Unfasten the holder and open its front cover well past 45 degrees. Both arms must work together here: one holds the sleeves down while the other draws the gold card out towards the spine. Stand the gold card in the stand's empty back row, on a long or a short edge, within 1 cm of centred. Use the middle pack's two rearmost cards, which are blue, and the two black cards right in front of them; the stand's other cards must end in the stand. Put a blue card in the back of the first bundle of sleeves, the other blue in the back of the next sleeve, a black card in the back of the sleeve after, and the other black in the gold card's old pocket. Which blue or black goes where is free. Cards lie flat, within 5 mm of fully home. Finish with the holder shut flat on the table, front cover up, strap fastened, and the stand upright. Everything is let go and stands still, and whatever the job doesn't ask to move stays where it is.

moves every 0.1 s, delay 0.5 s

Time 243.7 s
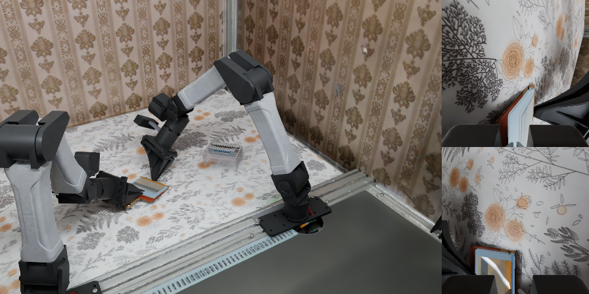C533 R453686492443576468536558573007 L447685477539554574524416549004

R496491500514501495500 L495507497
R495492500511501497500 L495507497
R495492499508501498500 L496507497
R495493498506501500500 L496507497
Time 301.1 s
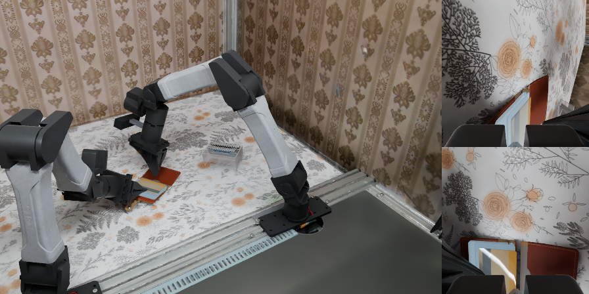C533 R455680490472595485538525589000 L449684479533556576523417552000

R503518503516504484500 L498509494497500501500
R502517502516504485500 L498510493497500501500
R501517501516504487500 L498509494497500501500
R501517500515504487500 L498509494497500501500
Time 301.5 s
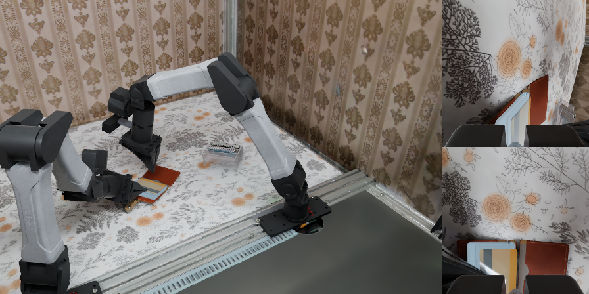C533 R453677490483598506537501593000 L449684479533556576523417552000

R501514501511503490500 L498509494497500501500
R501513502507503494500 L498510494497500501500
R502511502503503496500 L498509494497500501500
R502511501501502497500 L498510494497500501500
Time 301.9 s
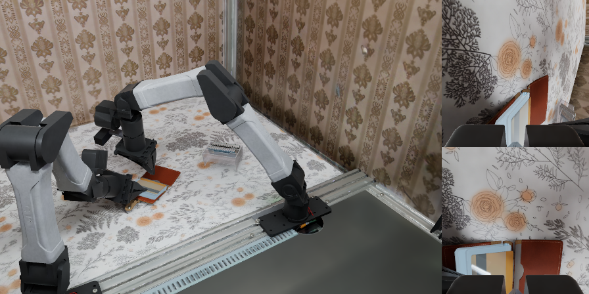C533 R453679489498598522537480591000 L449684479533556576523417552000

R502512499500501497500 L498509494497500501500
R503513499500501497500 L498509494497500501500
R503512498500501497500 L498509494497500501500
R503508498 L498509494497500501500
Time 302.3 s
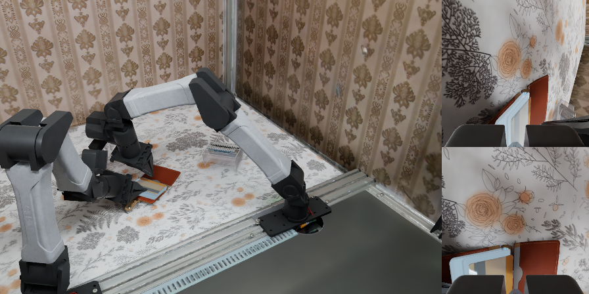C533 R453680489505595532536469588000 L449684479533556576523417552000

R502505498 L498509494497500501500
R502503498 L498509494497500501500
R502502498 L498510494497500501500
R502502499 L498509494497500501500
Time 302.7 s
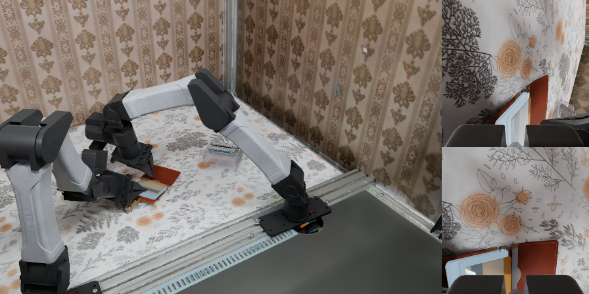C533 R453681490507594533537467587000 L449684479533556576523417552000

R502502499 L498509494497500501500
R501502500 L498509494497500501500
L498509494497500501500
L498509494497500501500
L498510494497500501500
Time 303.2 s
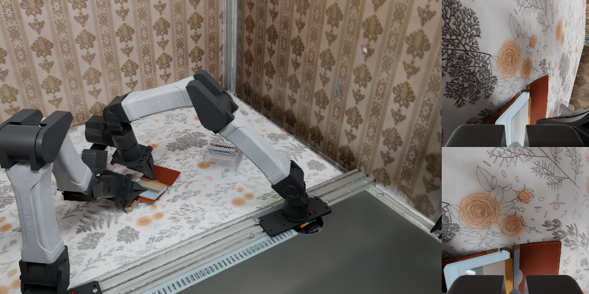C533 R453682490508594533537466586000 L449684479533556576523417552000

R500501500 L498510494497500501500
R500503499 L498510493497500501500
R500504499 L498510493497500501500
R500504499 L498510493497500501500
